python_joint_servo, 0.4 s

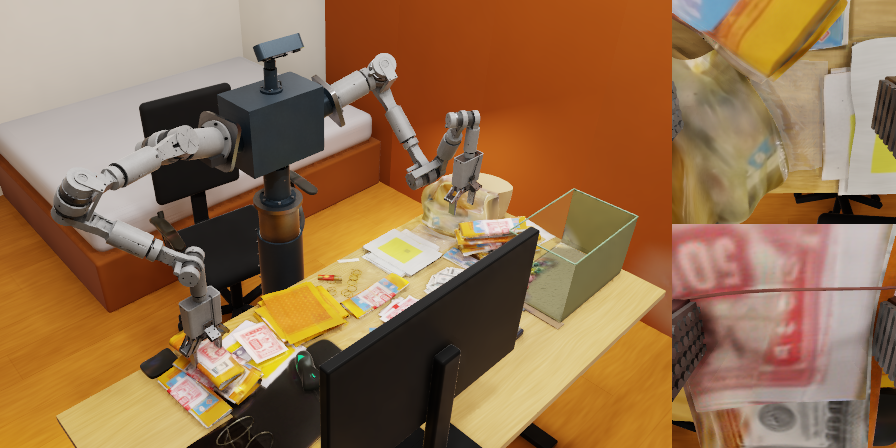R joints -57 15 30 -116 79 59 45, 303 -508 78, -2 -2 -100, 8 -100 1, 66. L joints 42 93 -98 -107 -22 150 -29, 373 426 161, -2 1 -100, -1 -100 -1, 81. Camera 1405 -1048 1299, -61 55 -56, 67 74 0
right.servo_j([-0.997, 0.263, 0.516, -2.031, 1.375, 1.031, 0.786])
right.gripper.move(0.066)
left.servo_j([0.736, 1.625, -1.712, -1.867, -0.381, 2.625, -0.505])
left.gripper.move(0.081)

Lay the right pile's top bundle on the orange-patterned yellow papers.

right.servo_j([-0.929, 0.298, 0.538, -2.083, 1.374, 1.115, 0.818])
right.gripper.move(0.060)
